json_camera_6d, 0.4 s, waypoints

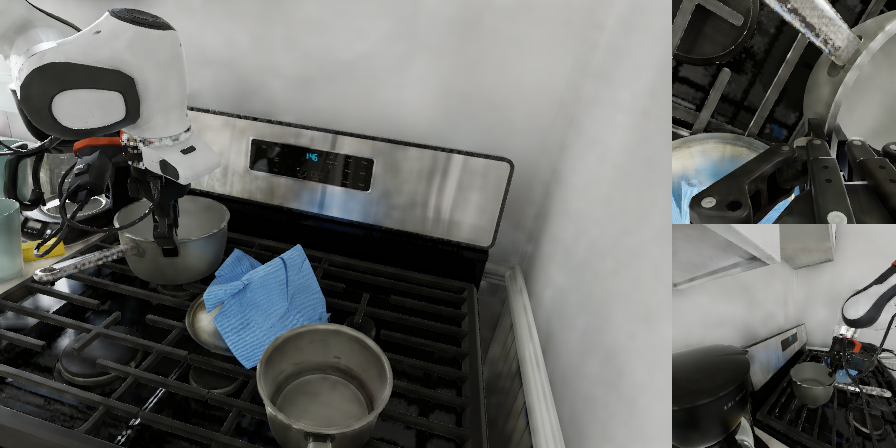R -266 37 686, -15 78 61, -23 -63 74, 8. Camera 474, 10 -90 -43
{"arm": {"position": [-0.266, 0.037, 0.686], "rotation": [-0.961, 0.031, -0.276, -0.233, -0.629, 0.742], "gripper": 0.008}}

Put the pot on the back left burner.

{"arm": {"position": [-0.276, 0.036, 0.692], "rotation": [-0.962, 0.025, -0.273, -0.225, -0.638, 0.736], "gripper": 0.000}}
